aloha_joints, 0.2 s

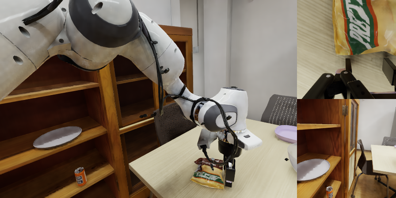R joints -23 52 -21 -92 24 137 41, 504 -446 18, -3 2 -100, 99 -13 -3, 51. Camera -13 -340 466, 92 32 -23, 30 -95 -10
[-0.409, 0.911, -0.363, -1.603, 0.417, 2.400, 0.708, 0.58]

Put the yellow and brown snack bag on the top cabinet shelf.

[-0.357, 0.876, -0.360, -1.690, 0.449, 2.475, 0.762, 0.57]
